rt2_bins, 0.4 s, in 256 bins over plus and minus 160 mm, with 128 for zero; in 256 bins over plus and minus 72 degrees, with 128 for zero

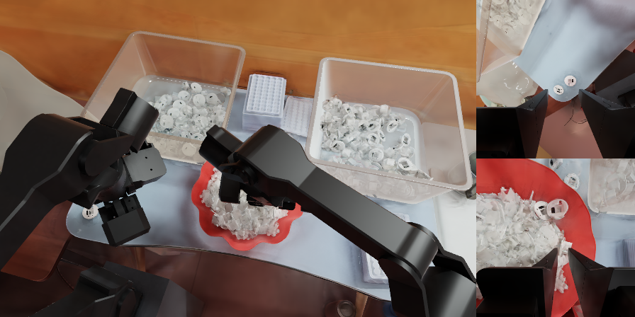R 266 69 81, 30 -18 -94, 5 -98 20, 13. L 172 352 152, 17 34 -92, -70 -62 -36, 40. Camera 27 82 636, 48 13 -87, 26 -97 -1

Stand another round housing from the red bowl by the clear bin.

0 129 127 124 128 128 128 214 128 128 128 128 128 128 134
